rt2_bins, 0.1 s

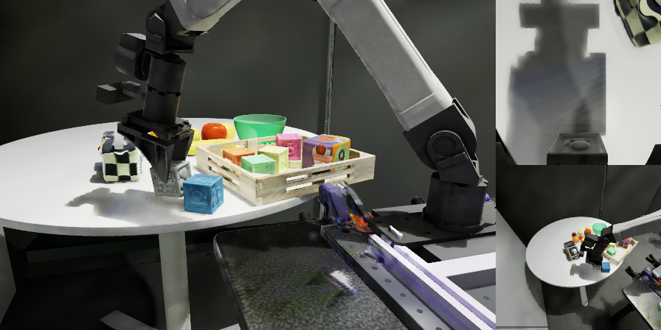R 305 330 61, 16 22 -96, 83 -55 1, 44. Camera -369 356 278, 93 -23 -29, -24 -97 0

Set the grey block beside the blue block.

0 128 127 124 128 128 128 255
